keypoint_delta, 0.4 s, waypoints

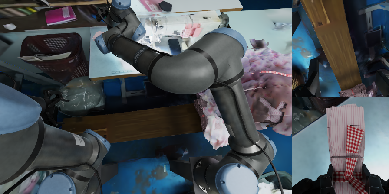R -195 676 658, -35 91 20, 49 0 87, 42. L -322 591 173, 33 93 16, 12 -21 97, 87. Camera 792, 3 92 38, 100 -3 0

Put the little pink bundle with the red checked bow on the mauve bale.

R544432444518500533478500463 L500500500502499504499500496
